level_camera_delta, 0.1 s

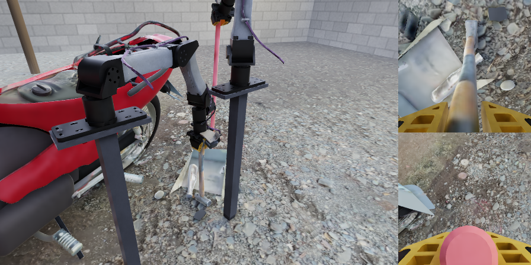R 89 74 1237, -24 67 71, 95 1 31, 23. L 9 555 897, 7 100 -2, -74 3 -67, 23. Camera 853, 0 47 88, 100 0 0

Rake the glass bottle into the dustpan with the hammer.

R500500500500500500477 L527481564525495485477
